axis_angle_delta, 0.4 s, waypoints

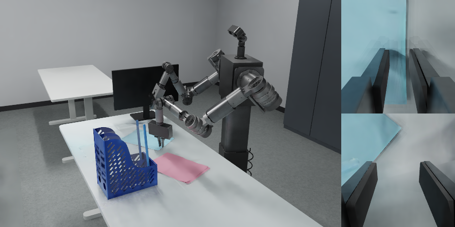R 514 -326 179, 43 5 -90, 10 -100 -1, 31. L 472 -12 23, -6 -14 -99, -80 61 -4, 15. Camera 615 1835 913, -10 -93 -34, -99 11 0

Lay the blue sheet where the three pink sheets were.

right gripper: 3.1
left position: 0.1 0.0 0.0; gripper: 0.5
